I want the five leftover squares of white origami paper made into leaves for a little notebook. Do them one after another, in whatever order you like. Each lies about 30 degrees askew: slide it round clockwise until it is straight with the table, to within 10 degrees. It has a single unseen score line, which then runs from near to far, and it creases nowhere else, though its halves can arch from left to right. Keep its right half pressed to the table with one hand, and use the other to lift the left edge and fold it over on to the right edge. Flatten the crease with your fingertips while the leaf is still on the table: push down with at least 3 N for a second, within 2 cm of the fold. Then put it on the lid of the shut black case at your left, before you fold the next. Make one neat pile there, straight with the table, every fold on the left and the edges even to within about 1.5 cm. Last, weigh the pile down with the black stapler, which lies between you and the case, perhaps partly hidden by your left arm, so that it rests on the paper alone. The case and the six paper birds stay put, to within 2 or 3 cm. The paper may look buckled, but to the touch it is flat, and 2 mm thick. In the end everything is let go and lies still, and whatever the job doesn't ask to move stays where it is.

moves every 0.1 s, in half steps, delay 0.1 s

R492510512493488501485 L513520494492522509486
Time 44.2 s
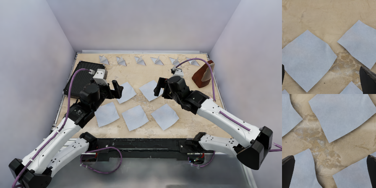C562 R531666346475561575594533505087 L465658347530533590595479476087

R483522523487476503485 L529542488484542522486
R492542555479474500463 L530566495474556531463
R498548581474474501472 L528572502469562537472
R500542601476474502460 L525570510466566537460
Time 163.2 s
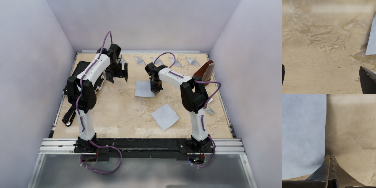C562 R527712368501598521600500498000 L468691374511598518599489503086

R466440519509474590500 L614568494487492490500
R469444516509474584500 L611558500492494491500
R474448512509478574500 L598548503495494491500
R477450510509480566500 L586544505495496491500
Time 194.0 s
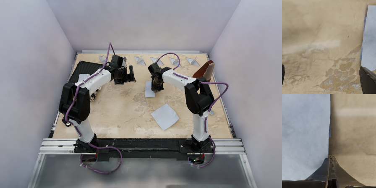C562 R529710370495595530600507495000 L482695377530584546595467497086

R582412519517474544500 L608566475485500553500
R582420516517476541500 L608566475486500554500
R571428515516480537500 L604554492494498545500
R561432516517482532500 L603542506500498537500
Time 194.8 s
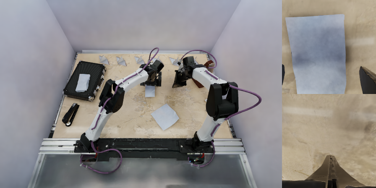C562 R556701374471590532595531497000 L519708378508590544599496491086

R490454504515488511500 L485542492496496511500
R487454503513490510500 L487536490498496510500
R490454504513490510500 L487536490497498508500
R490456504512492508500 L487538490497498508500
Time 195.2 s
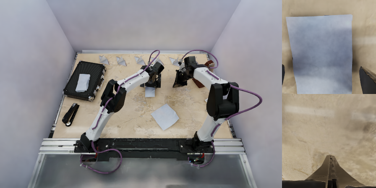C562 R557700374468589532594534499000 L518713378504590542600499492086

R491460505512492508500 L488538489497498508500
R495474504507496505500 L488536489497498508500
R497490503 L489534491498498507500
L489532491498498507500
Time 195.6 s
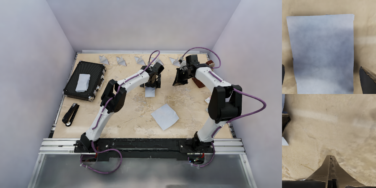C562 R556694374464586536593537504000 L517713377503591542600500493086

L489532491498498507500
L491524492498500507500
L496516495500500506477
L495516497498500504477
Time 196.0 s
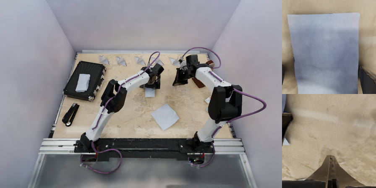C562 R556694374464586536593537504000 L517715377502591542600501493083

L495516494498500504483
R501502504 L493516492495500504494
R501502504 L493516492495500504495
R501504502 L493516492495500504495
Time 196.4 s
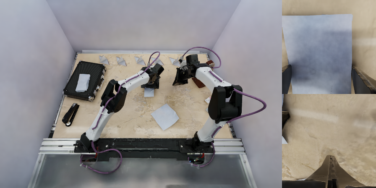C562 R556694375464586536593537504000 L517715377502590543600501493069

R502506499 L488506486495500507505
R502508499 L483498480492500509500
R502508499 L484478482492502509500
R502504499 L486460483491502508500
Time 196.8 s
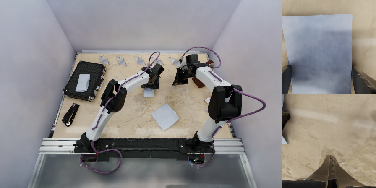C562 R556694375464586536593537504000 L517715377502590543600501493069

L481432490495502504500
L477408498500500500500
L483412504
L489412509506500495500
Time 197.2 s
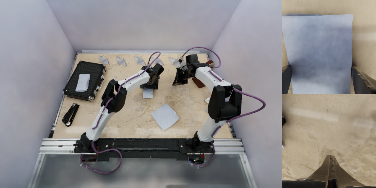C562 R556694375464586535593537504000 L514715375497592539600506493069

L498414513509502492500
L500412513511502491500
L503414516512502490500
L504414517512502490500
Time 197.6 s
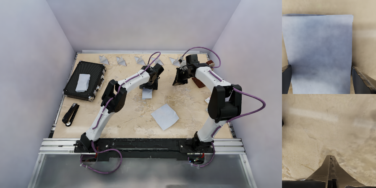C562 R556694375464586536593537504000 L513714374496593537599507493069

L504416517511502488500
L506426519511500488500
L502450511506500492500
L501484504
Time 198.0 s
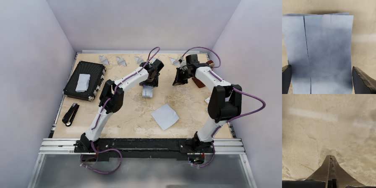C562 R556694375464586536593537504000 L514704376500591541600504493069

L500514494
L501528492494502502500
L502528493
L502526493
